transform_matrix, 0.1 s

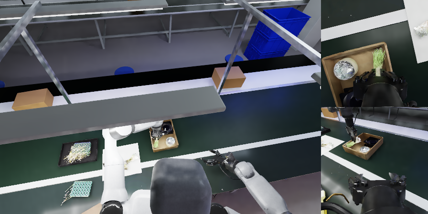R 407 -295 141, 55 54 -64, 70 -71 1, 87. L 555 63 52, 0 0 -100, 1 100 0, 12. Camera -71 15 1257, 63 2 -78, 4 -100 1
right matrix: 0.450 0.701 0.552 0.407 0.449 -0.713 0.539 -0.295 0.771 0.006 -0.636 0.141; gripper: 0.087
left matrix: -1.000 0.012 0.004 0.555 0.012 1.000 0.004 0.063 -0.004 0.004 -1.000 0.052; gripper: 0.012

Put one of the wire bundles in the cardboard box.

right matrix: 0.450 0.702 0.553 0.407 0.449 -0.713 0.539 -0.295 0.772 0.006 -0.636 0.142
left matrix: -1.000 0.010 -0.002 0.553 0.010 1.000 -0.001 0.060 0.002 -0.001 -1.000 0.029; gripper: 0.000
